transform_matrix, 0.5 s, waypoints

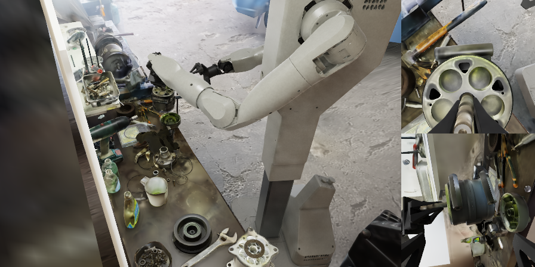R 411 -401 168, 89 42 -16, -16 -5 -99, 90. L 557 -277 219, -8 -50 -86, -94 32 -9, 13. Camera 474 1092 1059, -6 -76 -64, -100 7 0
right matrix: 0.419 -0.158 0.894 0.411 -0.908 -0.048 0.417 -0.401 -0.023 -0.986 -0.163 0.168; gripper: 0.090
left matrix: -0.321 -0.944 -0.081 0.557 -0.807 0.317 -0.499 -0.277 0.496 -0.095 -0.863 0.219; gripper: 0.013

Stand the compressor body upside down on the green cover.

right matrix: 0.419 -0.158 0.894 0.411 -0.908 -0.048 0.417 -0.402 -0.023 -0.986 -0.164 0.168
left matrix: -0.326 -0.926 -0.190 0.536 -0.822 0.377 -0.426 -0.261 0.466 0.017 -0.884 0.205; gripper: 0.000
